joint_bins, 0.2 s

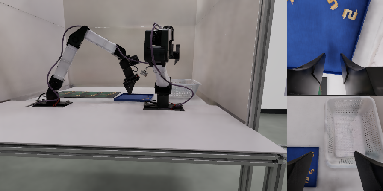R joints -11 34 47 -38 -6 -2, 233 -332 236, 90 -7 -43, -7 -100 0, 94. L joints -67 116 89 -40 7 19, 169 -107 51, 4 -39 -92, -100 -5 -2, 36. Camera -890 -273 226, 98 8 -18, 8 -100 0

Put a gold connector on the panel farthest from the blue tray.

128 128 128 128 128 128 253 122 147 153 119 132 138 96
